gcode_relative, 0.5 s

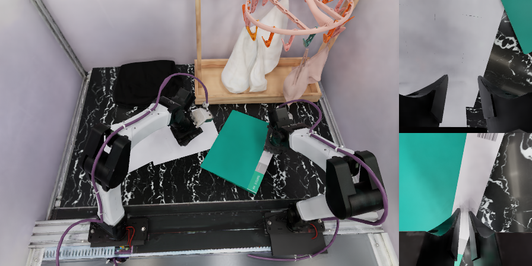R 275 -268 40, 38 -10 -92, -31 -95 -2, 14. L 327 74 68, 14 -29 -95, -91 -41 -1, 48. Camera -104 20 899, 48 -1 -88, -4 -100 -1

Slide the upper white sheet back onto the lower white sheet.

T1 G91 G1 X0.0 Y0.0 Z0.0 A0.0 B0.0 C0.0 S13.7
T2 G91 G1 X-19.3 Y-20.6 Z-25.5 A2.1 B1.6 C-4.9 S32.6
